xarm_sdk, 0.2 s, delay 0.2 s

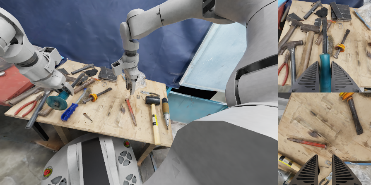R 327 -262 100, -8 -15 -99, 99 9 -9, 44. L 343 69 130, 29 -24 -93, -45 -89 9, 39. Base. Head -27 47. Camera -115 -3 578, 59 -44 -68, -40 -89 23
right.set_servo_cartesian([327.2, -261.5, 99.9, -174.7, 8.1, 96.2])
right.set_gripper_position(310)
left.set_servo_cartesian([342.8, 69.2, 129.8, 174.6, -21.6, -24.8])
left.set_gripper_position(278)
base.move(0.0, 0.0, 0.0)
head.move(-27.4, 47.1)

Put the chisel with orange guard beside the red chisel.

right.set_servo_cartesian([335.4, -239.5, 99.2, -175.0, 7.0, 99.4])
right.set_gripper_position(322)
left.set_servo_cartesian([349.4, 91.7, 130.2, 174.6, -21.6, -24.3])
left.set_gripper_position(0)
base.move(-0.1, 0.0, 0.0)
head.move(-27.4, 47.0)
